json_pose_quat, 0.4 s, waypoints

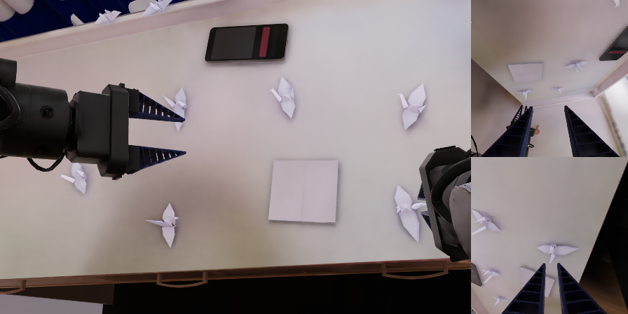R 295 -269 75, 28 17 -95, -95 -9 -29, 19. L 401 50 160, 11 -61 -78, 99 0 14, 47. Camera 139 -222 726, 35 29 -89, -1 -95 -31
{"right": {"position": [0.295, -0.269, 0.075], "rotation": [0.158, -0.735, 0.658, -0.047], "gripper": 0.019}, "left": {"position": [0.401, 0.050, 0.160], "rotation": [0.276, 0.682, 0.652, -0.182], "gripper": 0.047}}

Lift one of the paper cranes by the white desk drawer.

{"right": {"position": [0.303, -0.265, 0.038], "rotation": [0.156, -0.735, 0.659, -0.045], "gripper": 0.018}, "left": {"gripper": 0.046}}
